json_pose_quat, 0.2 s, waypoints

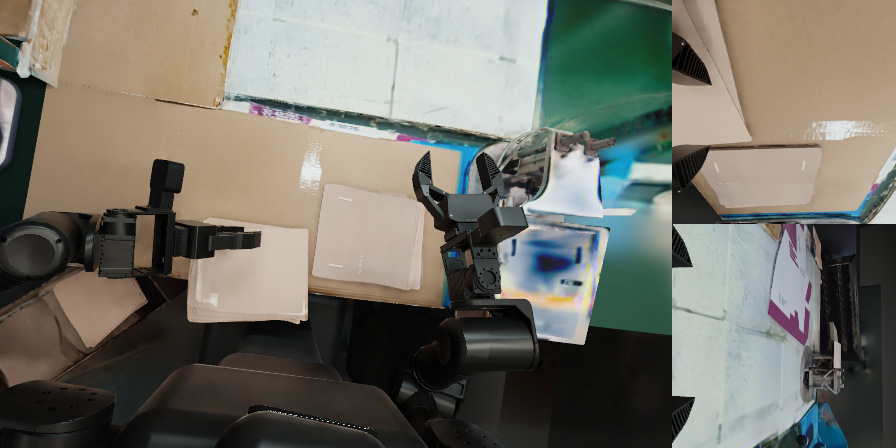R 472 -216 196, 93 18 -31, 19 -98 -2, 94. L 259 102 64, 14 -71 -69, -2 -70 72, 50. Camera 292 49 808, 3 -15 -99, 18 -97 15
{"right": {"position": [0.472, -0.216, 0.196], "rotation": [0.063, -0.805, -0.070, -0.586], "gripper": 0.094}, "left": {"position": [0.259, 0.102, 0.064], "rotation": [0.389, 0.919, 0.018, 0.068], "gripper": 0.050}}

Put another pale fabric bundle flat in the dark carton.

{"left": {"position": [0.223, 0.134, 0.057], "rotation": [0.380, 0.923, 0.024, 0.052]}}
